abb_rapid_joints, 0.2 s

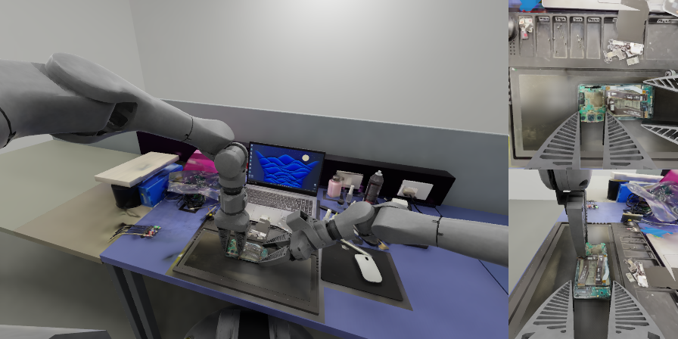R joints -29 -61 -83 -100 46 -13 34, 251 -26 25, 17 74 -64, 97 -22 0, 66. L joints -17 20 127 -76 -164 47 45, 251 81 37, 0 -1 -100, -24 -97 0, 39. Base. Camera -238 27 594, 89 0 -46, 2 -100 5
T_ROB_R: MoveAbsJ [-29.1,-61.2,-83.5,-99.6,45.9,-12.6,33.9], vmax, fine, tool0;
T_ROB_R: g_MoveTo 66.0;
T_ROB_L: MoveAbsJ [-17.1,20.0,127.3,-75.6,-164.2,47.3,44.5], vmax, fine, tool0;
T_ROB_L: g_MoveTo 39.2;
Set_base [0.0,0.0,0.0];

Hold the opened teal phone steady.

T_ROB_R: g_MoveTo 61.5;
T_ROB_L: MoveAbsJ [-17.0,20.0,127.3,-75.6,-164.0,47.3,44.5], vmax, fine, tool0;
T_ROB_L: g_MoveTo 36.4;
